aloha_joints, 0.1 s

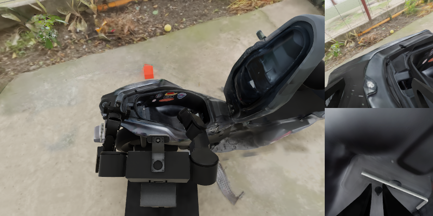R joints -45 3 60 -16 -111 -42 29, 495 -151 551, 7 14 -99, -79 -60 -14, 16. L joints 11 -21 2 140 12 -3 -81, 376 250 1046, 93 2 -36, -9 -95 -29, 99. Camera -168 -41 2066, 46 3 -89, 3 -100 -2
[0.187, -0.365, 0.038, 2.450, 0.212, -0.050, -1.411, 0.99, -0.791, 0.047, 1.052, -0.284, -1.930, -0.726, 0.503, 0.16]

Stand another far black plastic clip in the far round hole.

[0.187, -0.365, 0.038, 2.450, 0.212, -0.050, -1.411, 0.99, -0.787, 0.050, 1.052, -0.288, -1.930, -0.724, 0.503, 0.05]
